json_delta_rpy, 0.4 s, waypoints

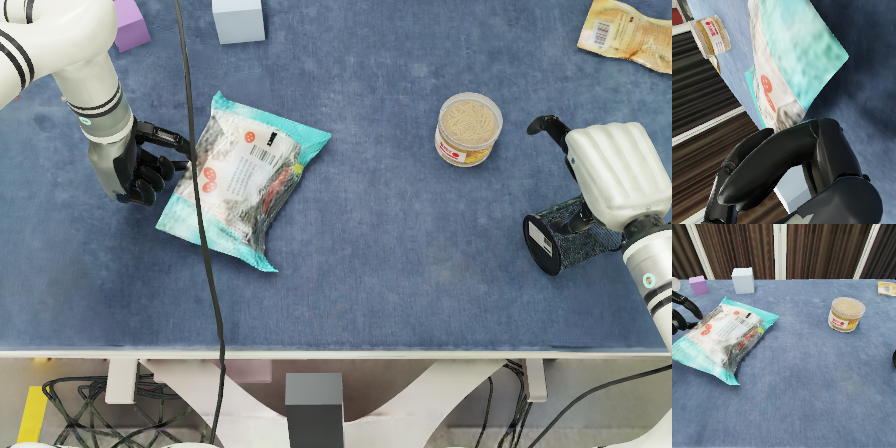R 341 -233 183, 21 58 -79, 87 26 42, 96, tips -35 74 132, -45 158 134, -44 80 83, -55 83 62, -71 78 51. L 427 182 65, 43 -76 -48, 6 55 -83, 17, tips 21 97 108, 49 115 135, 49 78 90, 57 81 65, 73 78 54. Camera -3 -2 850, 40 0 -92, 0 -100 0

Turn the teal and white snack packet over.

{"left": {"position": {"x": -2.8, "y": -6.3, "z": -17.5}, "rotation": {"roll": 4.3, "pitch": 0.7, "yaw": -7.5}, "grip": 0.37, "thumb": {"thumb_x": 2.0, "thumb_y": -2.0, "thumb_z": 4.2}, "index": {"index_x": 0.6, "index_y": 5.5, "index_z": 1.7}}}
